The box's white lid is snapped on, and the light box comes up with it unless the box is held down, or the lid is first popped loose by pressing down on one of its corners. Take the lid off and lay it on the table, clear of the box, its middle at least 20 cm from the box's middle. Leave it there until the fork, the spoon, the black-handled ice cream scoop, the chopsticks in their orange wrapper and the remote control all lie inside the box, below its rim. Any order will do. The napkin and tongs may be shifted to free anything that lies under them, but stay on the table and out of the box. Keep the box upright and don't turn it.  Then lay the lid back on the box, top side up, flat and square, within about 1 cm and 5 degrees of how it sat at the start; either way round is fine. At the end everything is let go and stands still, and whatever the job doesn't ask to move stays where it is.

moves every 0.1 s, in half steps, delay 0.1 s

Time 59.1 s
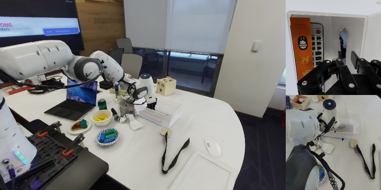C527 R519659485517594528558467575025e431544398

R497502503
R497502501
R498500499
hold
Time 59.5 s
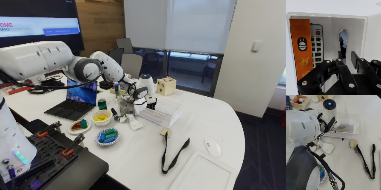C527 R519660486516594528558467575025e431544398

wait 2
R499484497
R498468495496500500500
R498424490489500504500
R495382482482500509500
R489340471474500512500
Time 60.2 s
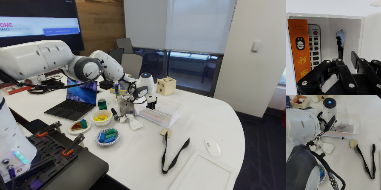C527 R519656487516595528558468575025e431542398

R484314459469502514500
R465330433468502516506
R448360408468502516506
R428416379469502514513
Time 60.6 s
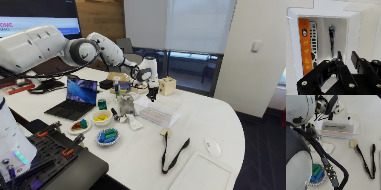C527 R520633485509598518560480578029e431525399

R414460361470502513509
R410488361474502512513
R412498367478500510506
R429494392483500508506
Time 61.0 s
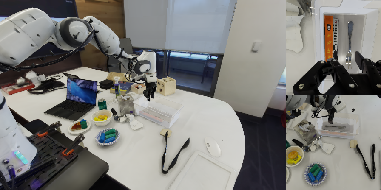C527 R512627471502600507561493579044e428509398

R445488415488498503500
R462482443492498498500
R474482461495496496500
R482482472497496497500
